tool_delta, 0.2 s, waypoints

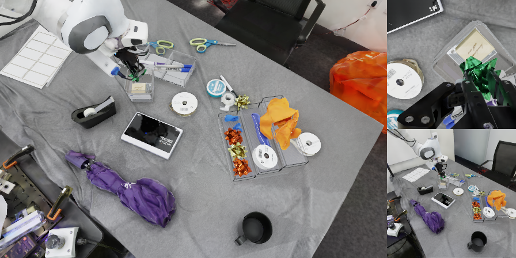R -205 696 573, 7 100 6, -70 1 71, 24. Camera 831, 0 89 45, 100 0 0

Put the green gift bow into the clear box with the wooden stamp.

R504504544499499500476
